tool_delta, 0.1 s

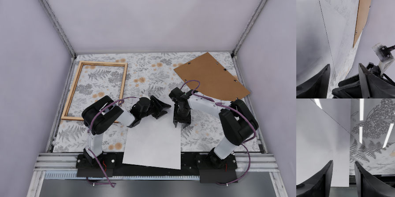R 157 923 346, -1 100 -1, 99 1 -13, 37. L 87 909 442, 74 41 53, 33 -91 25, 49. Camera 959, -2 87 49, 100 2 0

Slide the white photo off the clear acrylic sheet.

R499501500499499500499 L500500500500500500501
